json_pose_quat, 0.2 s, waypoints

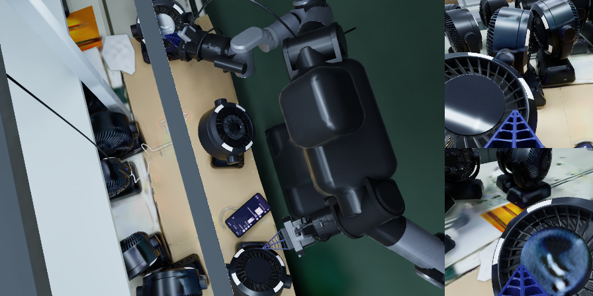R 350 -485 236, 75 -60 -27, -61 -79 5, 0. L 235 250 226, 98 10 -15, 8 -99 -13, 0. Camera 346 165 1586, -5 -18 -98, -96 27 0
{"right": {"position": [0.350, -0.485, 0.236], "rotation": [0.212, 0.760, -0.243, 0.564], "gripper": 0.000}, "left": {"position": [0.235, 0.250, 0.226], "rotation": [0.077, -0.757, 0.011, -0.648], "gripper": 0.000}}

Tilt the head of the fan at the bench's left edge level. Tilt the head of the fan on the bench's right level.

{"right": {"position": [0.347, -0.469, 0.208], "rotation": [0.206, 0.758, -0.240, 0.571]}, "left": {"position": [0.236, 0.254, 0.205], "rotation": [0.077, -0.757, 0.011, -0.649]}}
